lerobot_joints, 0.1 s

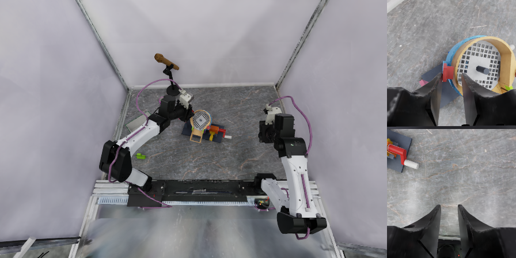R joints 0 46 59 -57 -3 -3, 213 -296 238, 71 5 -70, 8 -100 1, 27. L joints -28 84 61 -4 18 8, 368 56 213, 61 -67 -44, -73 -68 2, 27. Camera -173 0 971, 50 5 -87, 1 -100 -5
{"right_j1.pos": -0.2, "right_j2.pos": 46.1, "right_j3.pos": 58.7, "right_j4.pos": -57.2, "right_j5.pos": -2.6, "right_j6.pos": -3.0, "right_grip.pos": 31, "left_j1.pos": -27.8, "left_j2.pos": 84.5, "left_j3.pos": 61.2, "left_j4.pos": -3.6, "left_j5.pos": 17.6, "left_j6.pos": 8.0, "left_grip.pos": 32}

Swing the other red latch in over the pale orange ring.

{"right_j1.pos": -0.2, "right_j2.pos": 46.1, "right_j3.pos": 58.7, "right_j4.pos": -57.2, "right_j5.pos": -2.6, "right_j6.pos": -3.0, "right_grip.pos": 32, "left_j1.pos": -29.6, "left_j2.pos": 84.0, "left_j3.pos": 60.7, "left_j4.pos": -2.9, "left_j5.pos": 16.0, "left_j6.pos": 7.3, "left_grip.pos": 32}
